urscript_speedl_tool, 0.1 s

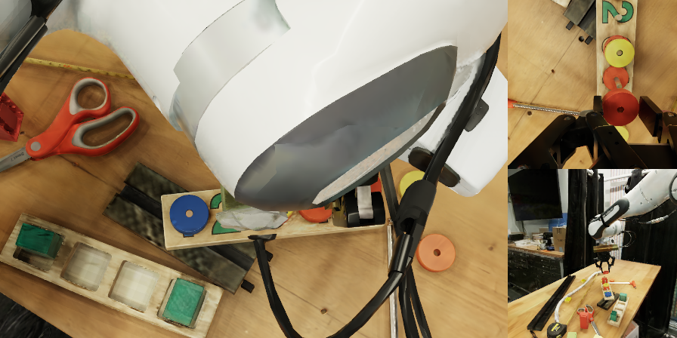R 67 554 145, -5 99 -11, -9 10 99, 35. Camera 677, 0 96 27, 100 0 0

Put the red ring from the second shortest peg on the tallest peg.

speedl(in_tool([-0.066, 0.000, 0.031, 0.03, 0.00, -0.03]), a=5)
rq_move(183)
